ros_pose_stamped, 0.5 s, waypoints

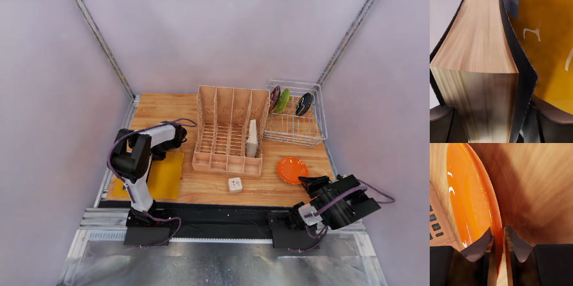R 188 -391 25, 83 12 -54, -47 -34 -81, 7. L 264 354 92, 8 83 -55, 4 -55 -83, 36. Camera -108 12 855, 51 2 -86, 2 -100 -1
right_pose: {position: {x: 0.1881, y: -0.3910, z: 0.0252}, orientation: {x: -0.735, y: 0.478, z: -0.360, w: 0.319}}
right_gripper: {position: 0.0070}
left_pose: {position: {x: 0.2640, y: 0.3536, z: 0.0922}, orientation: {x: -0.881, y: 0.001, z: -0.044, w: 0.472}}
left_gripper: {position: 0.0359}

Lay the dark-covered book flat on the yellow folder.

right_pose: {position: {x: 0.1822, y: -0.3779, z: 0.0193}, orientation: {x: -0.733, y: 0.485, z: -0.343, w: 0.332}}
right_gripper: {position: 0.0000}
left_pose: {position: {x: 0.2581, y: 0.3587, z: 0.0862}, orientation: {x: -0.873, y: -0.002, z: -0.034, w: 0.487}}
left_gripper: {position: 0.0000}
